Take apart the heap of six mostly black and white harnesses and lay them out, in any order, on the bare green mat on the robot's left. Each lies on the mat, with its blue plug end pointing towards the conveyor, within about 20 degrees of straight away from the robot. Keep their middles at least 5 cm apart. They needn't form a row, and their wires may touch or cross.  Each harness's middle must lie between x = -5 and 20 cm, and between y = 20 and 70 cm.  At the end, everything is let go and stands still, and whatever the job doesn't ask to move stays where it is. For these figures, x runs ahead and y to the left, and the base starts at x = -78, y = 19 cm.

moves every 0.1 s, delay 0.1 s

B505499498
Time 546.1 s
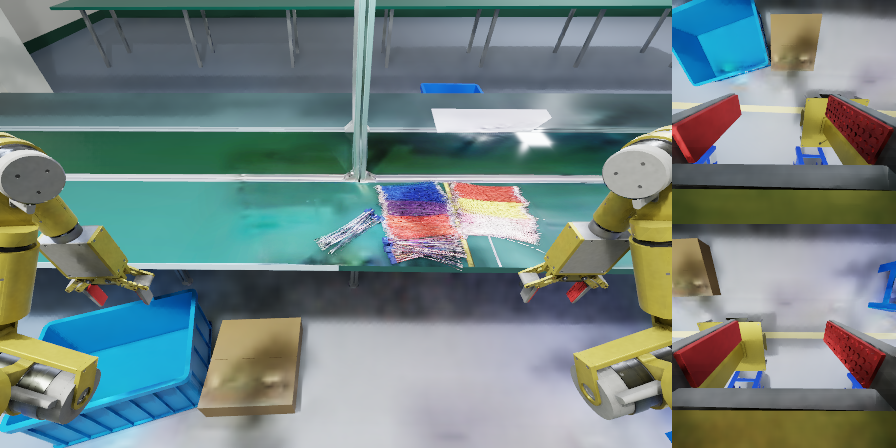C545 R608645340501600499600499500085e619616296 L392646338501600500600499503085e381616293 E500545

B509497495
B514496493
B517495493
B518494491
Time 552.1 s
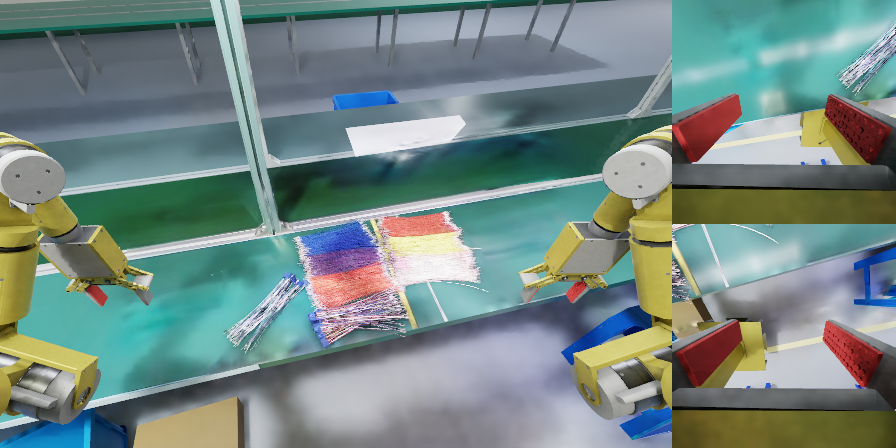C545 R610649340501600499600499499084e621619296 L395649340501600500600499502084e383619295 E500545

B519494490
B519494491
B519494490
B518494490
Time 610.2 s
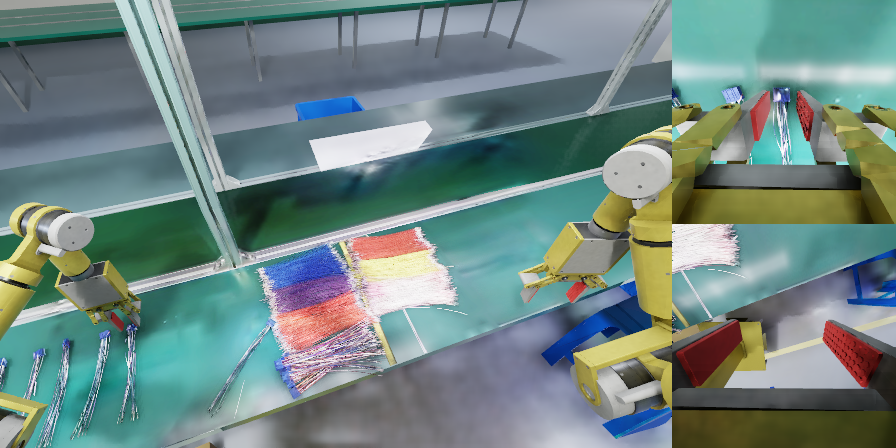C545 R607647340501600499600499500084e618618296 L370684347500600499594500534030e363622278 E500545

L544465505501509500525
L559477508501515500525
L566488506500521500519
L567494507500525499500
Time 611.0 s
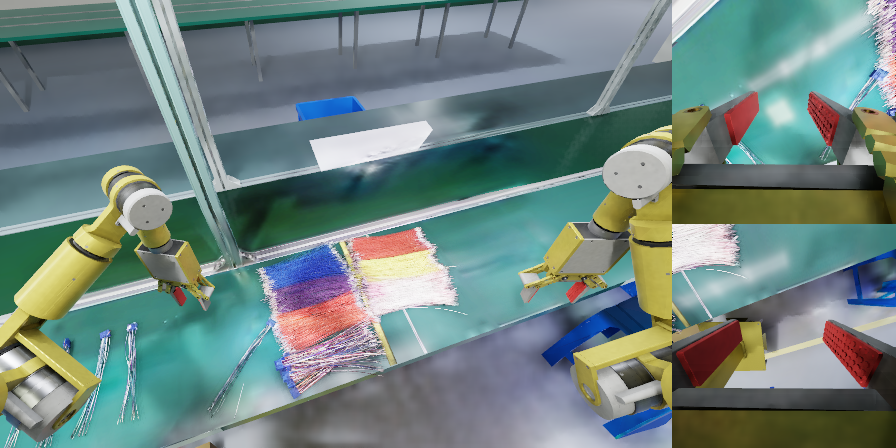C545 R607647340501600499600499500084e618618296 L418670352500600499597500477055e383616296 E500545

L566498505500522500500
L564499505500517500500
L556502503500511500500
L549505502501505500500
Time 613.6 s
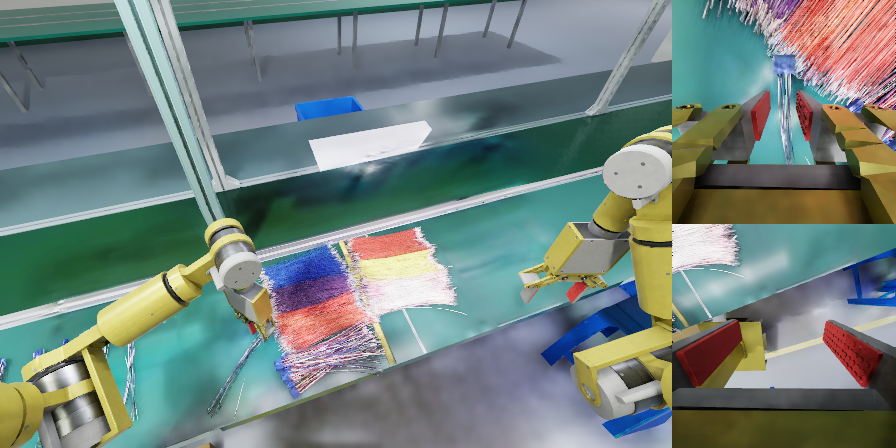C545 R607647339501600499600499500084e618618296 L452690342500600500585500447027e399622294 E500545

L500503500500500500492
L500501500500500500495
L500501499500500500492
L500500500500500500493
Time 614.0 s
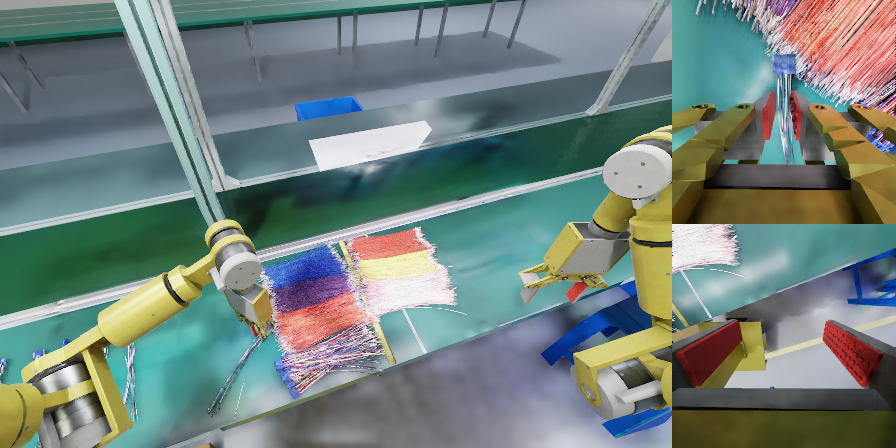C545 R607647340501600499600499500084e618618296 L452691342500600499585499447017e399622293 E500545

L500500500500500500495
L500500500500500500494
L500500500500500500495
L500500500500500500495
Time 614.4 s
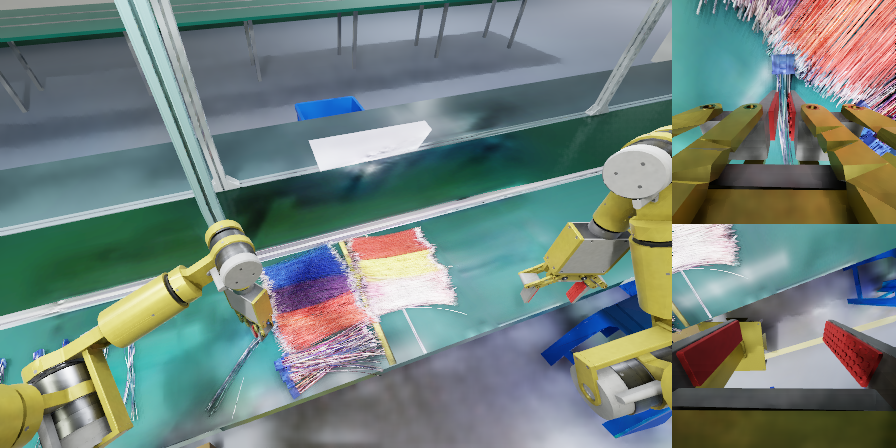C545 R607647340501600499600499500084e618618296 L452691342500600499585500447009e399622293 E500545

L500500500500500500495
L500500500500500500495
L500500500500500500495
L500500500500500500506
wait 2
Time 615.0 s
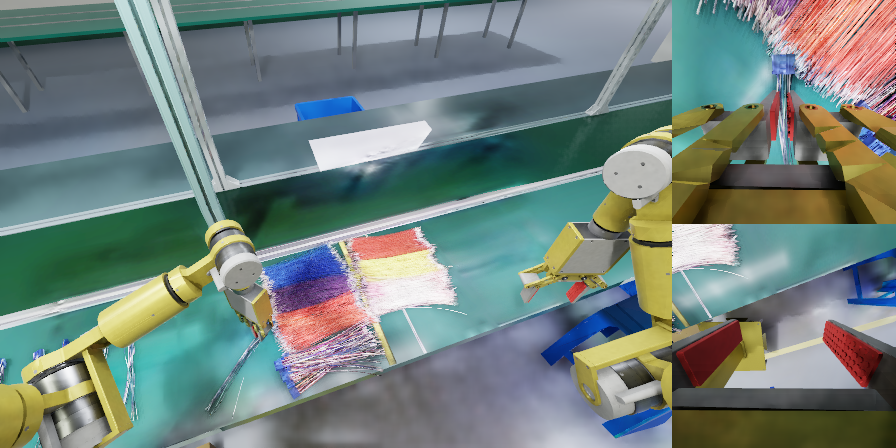C545 R607647340501600499600499500084e618618296 L452691342500600499585500447008e399622293 E500545

hold
L500494500
L500488501
L500479502
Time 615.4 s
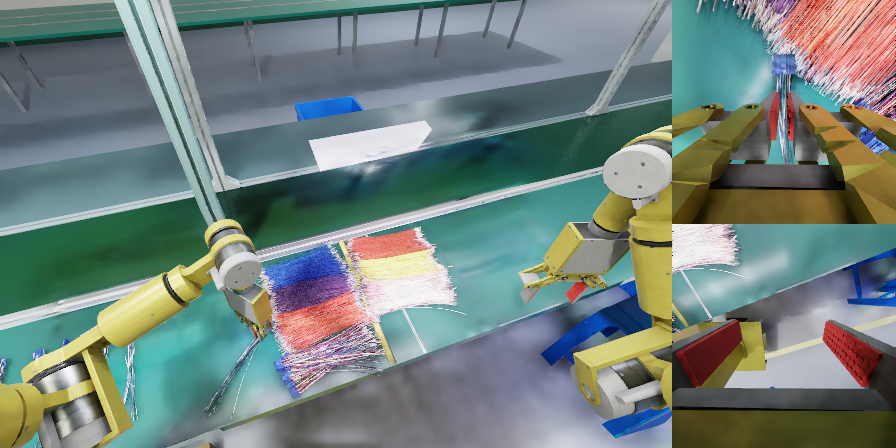C545 R607647340501600499600499500084e618618296 L452690342500600499585500447008e399622294 E500545

L500472502
L495465502
L490462501
L479472497
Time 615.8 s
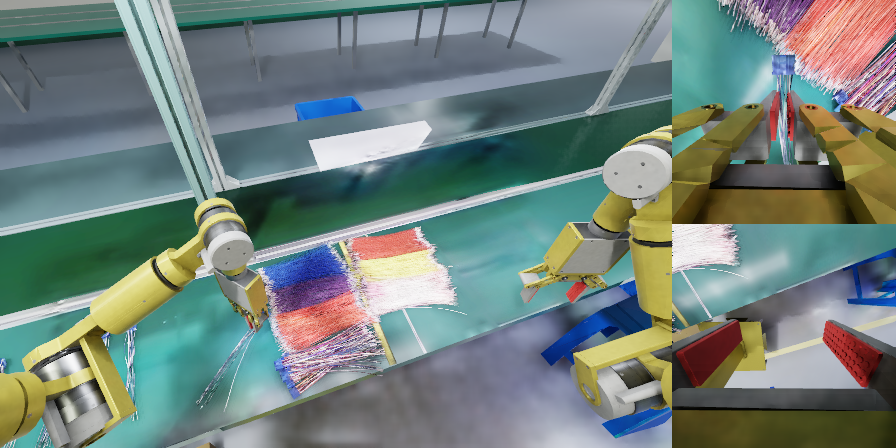C545 R607647339501600499600499500084e618618296 L450677342500600499585499447008e399619297 E500545

L470482494
L473492494
L480497496
L489499497
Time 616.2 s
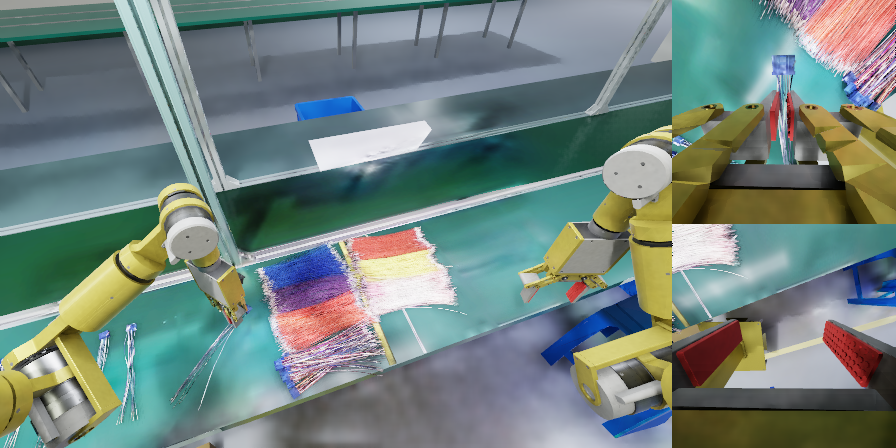C545 R607647340501600499600499500084e618618296 L440670340500600499585499447008e393618297 E500545

L497500499
hold
hold
L489500501500495500500
L479500502500490500500
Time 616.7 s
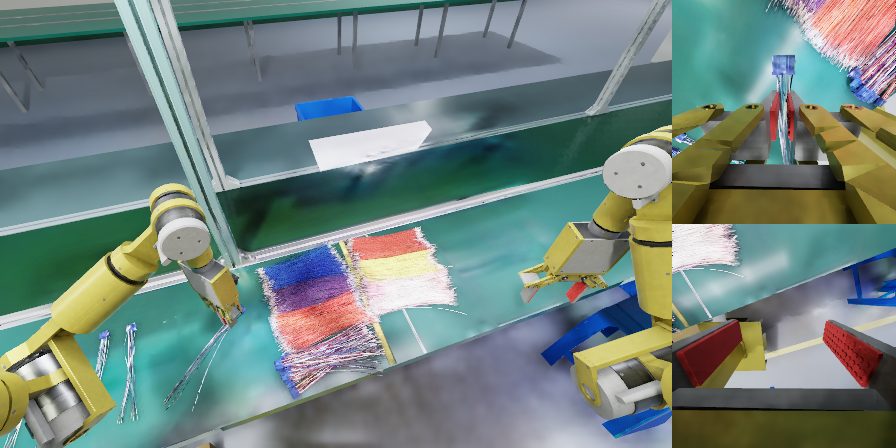C545 R607647339501600499600499500084e618618296 L438670340500600499586499449008e390619295 E500545

L461501503500480500500
L448501503500473500500
L438501504500468501500
L434501504500466501500
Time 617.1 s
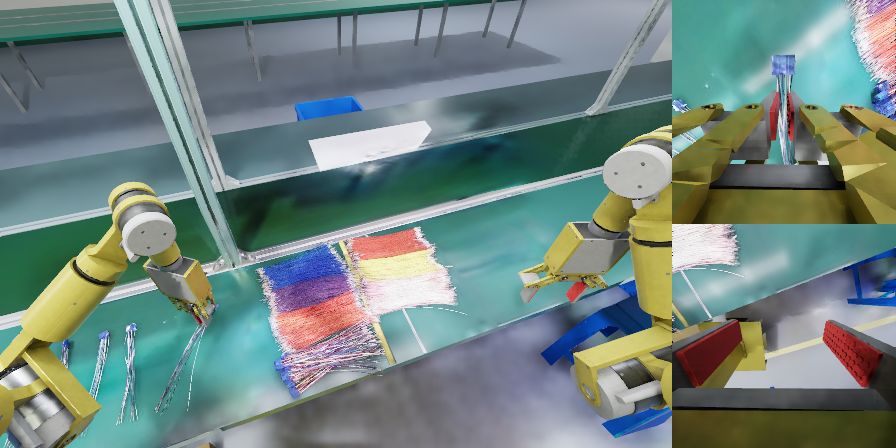C545 R607647340501600499600499500084e618618296 L420670341500600499598500479008e382622291 E500545

L438509505500468500500
L442517506500471500500
L456527507500480500500
L470534507500487500500
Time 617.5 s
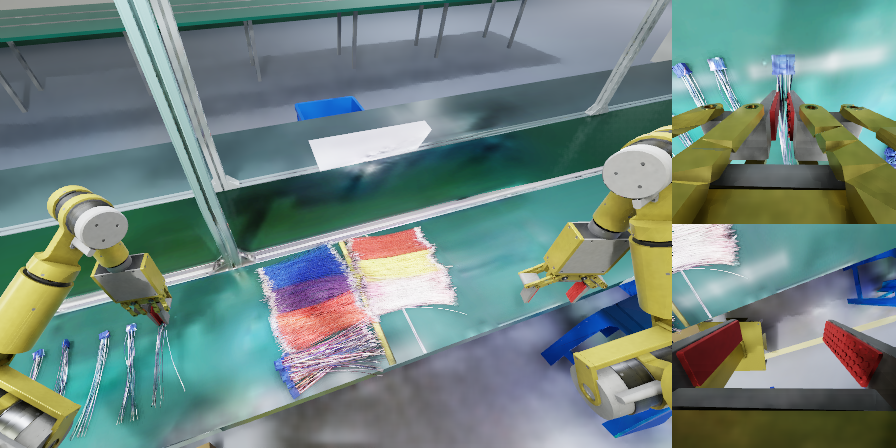C545 R607647340501600499600499500084e618618296 L395675344500600500597500523008e374624283 E500545

L483533504499494500500e498508488
L490529503
L496522503
L498515502
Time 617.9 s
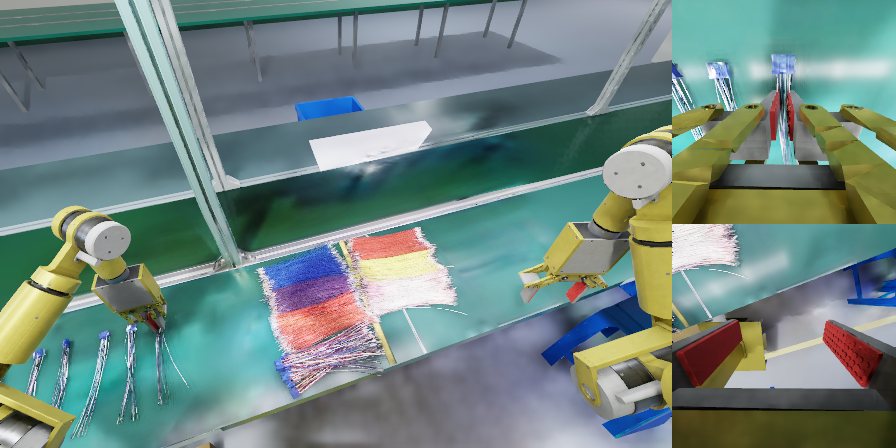C545 R607647340501600499600499500084e618618296 L389687346500600499595500530008e372627279 E500545

L499507501500500500517
L499502500500500500517
L500501499500500500514
hold
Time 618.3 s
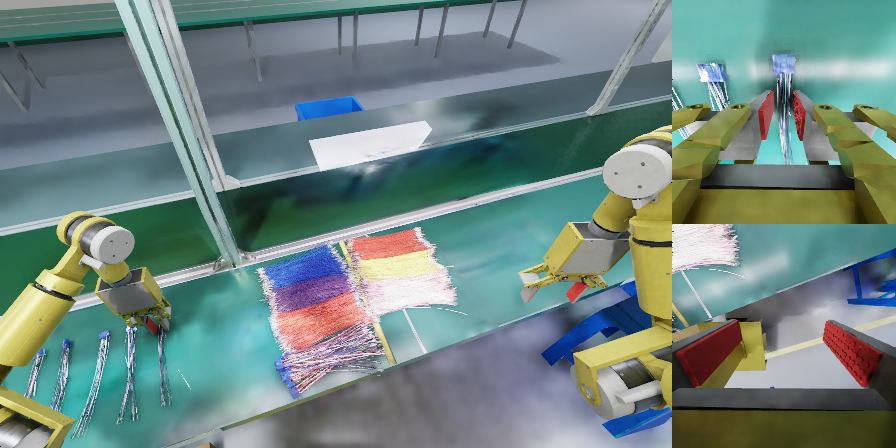C545 R607647340501600499600499500084e618618296 L388690346500600499595500531023e372627278 E500545

hold
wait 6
L501489500
L502478500
L510462502
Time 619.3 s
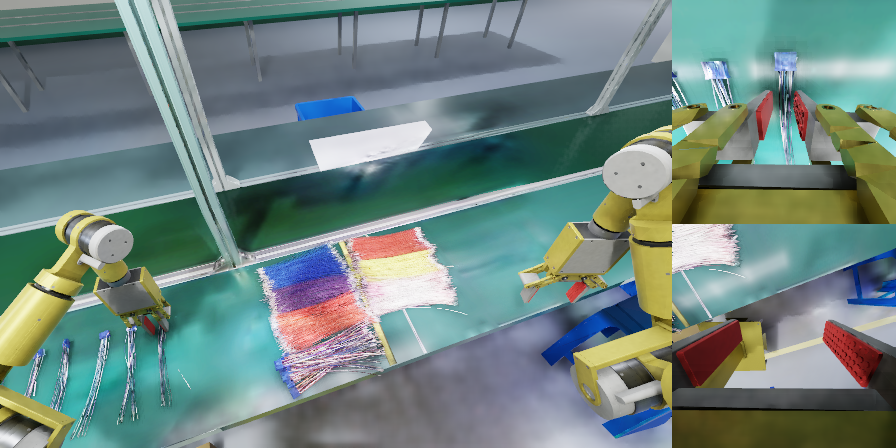C545 R607647340501600499600499500084e618618296 L388688345500600499595500531024e372626279 E500545

L518450502
L531451504501500500540
L540455504501500500540
L540465503501501500540
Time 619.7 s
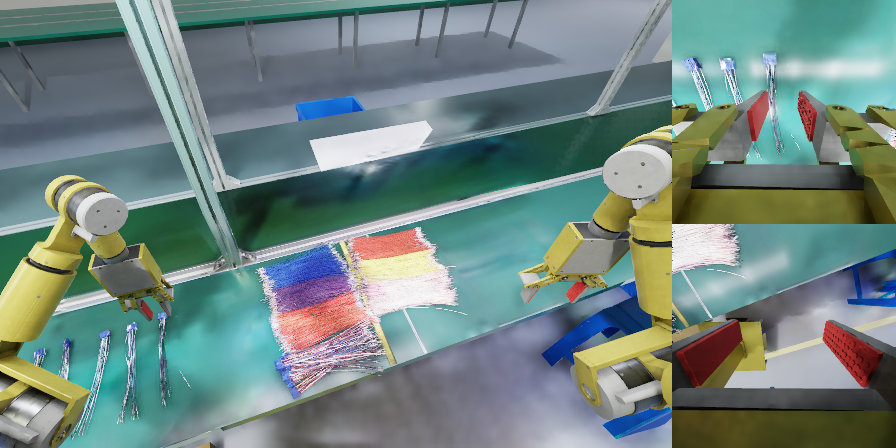C545 R607647340501600499600499500084e618618296 L397669346500600499595501532043e378622287 E500545

L535475503501501500530
L526484501500501500517
L519488501500501499509
L509494501
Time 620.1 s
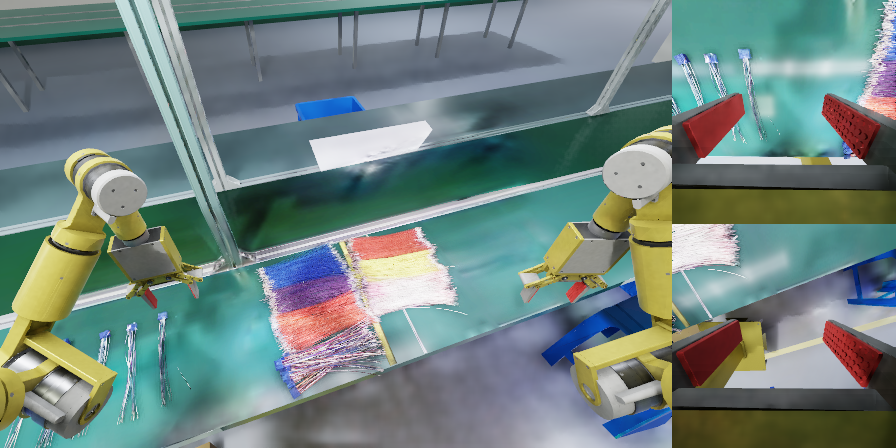C545 R607647340501600499600499500084e618618296 L410659347500600499595500531081e387619294 E500545

L503498501
hold
hold
hold
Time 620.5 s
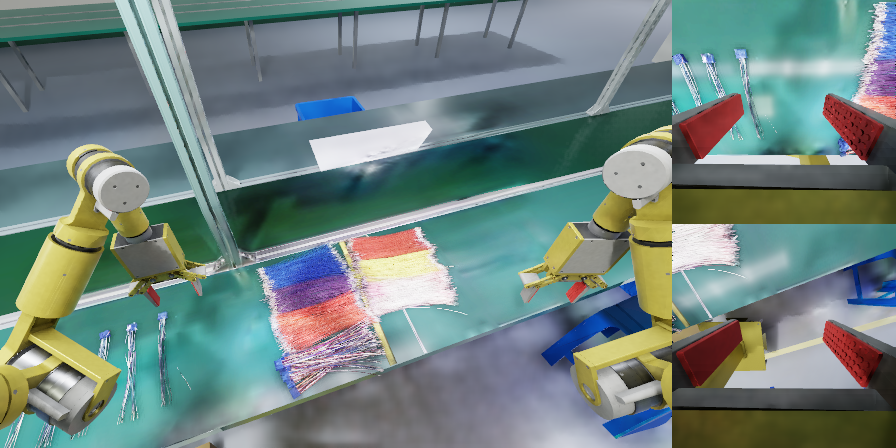C545 R607647340501600499600499500084e618618296 L412658347500600500595500530081e389618295 E500545

hold
hold
hold
hold
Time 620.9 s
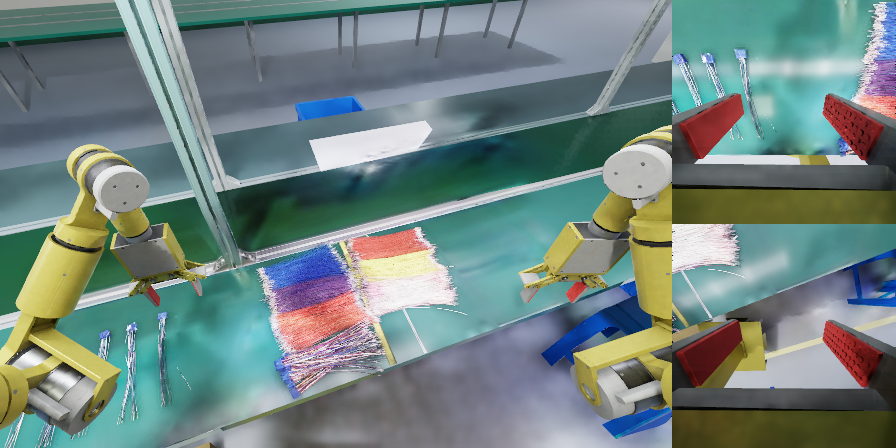C545 R607647340501600499600499500084e618618296 L412658347500600500595500530081e389618295 E500545

hold
hold
hold
hold
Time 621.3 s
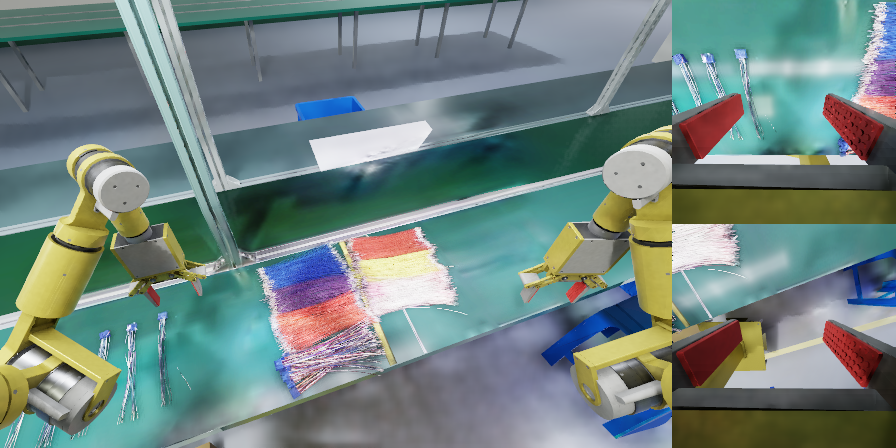C545 R607647340501600499600499500084e618618296 L412658347500600500595500530081e389618295 E500545

hold
hold
hold
hold
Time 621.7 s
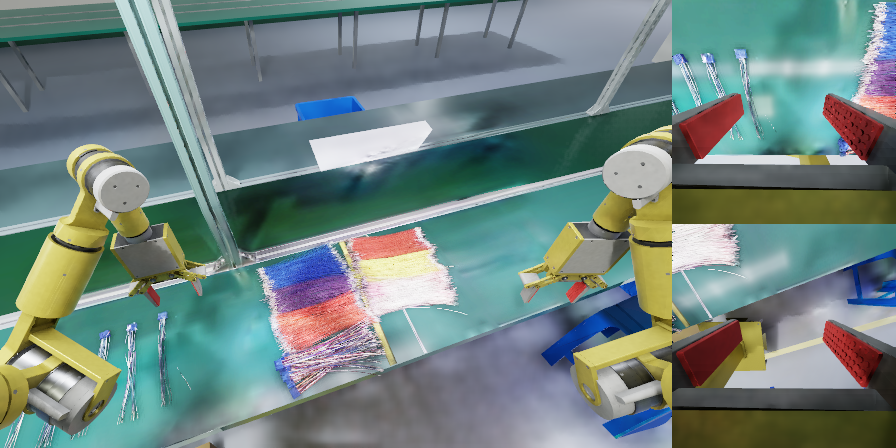C545 R607647340501600499600499500084e618618296 L412658347500600500595500530081e389618295 E500545

done
